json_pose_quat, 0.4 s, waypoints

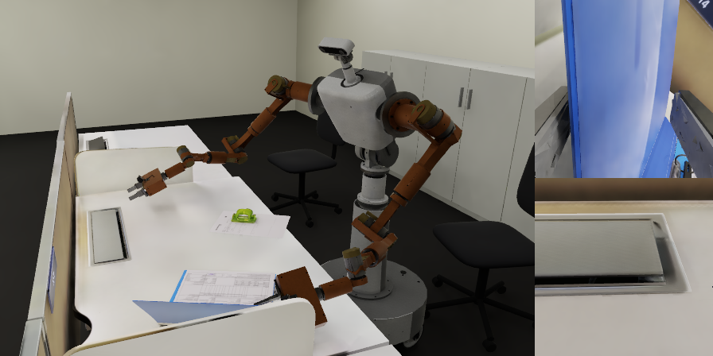R 909 -561 83, 88 -24 -40, -26 -96 0, 83. L 934 492 107, 95 -27 -14, -13 -78 62, 40. Base. Camera 1509 1359 858, -53 -78 -34, -83 56 0
{"right": {"position": [0.909, -0.561, 0.083], "rotation": [0.074, 0.830, -0.110, 0.542], "gripper": 0.083}, "left": {"position": [0.934, 0.492, 0.107], "rotation": [0.299, 0.740, 0.149, 0.584], "gripper": 0.040}, "base": [0.000, 0.000, 0.000]}

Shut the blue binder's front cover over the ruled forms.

{"right": {"position": [0.908, -0.561, 0.083], "rotation": [0.074, 0.829, -0.110, 0.543], "gripper": 0.084}, "left": {"position": [0.933, 0.479, 0.112], "rotation": [0.287, 0.753, 0.075, 0.587], "gripper": 0.032}}
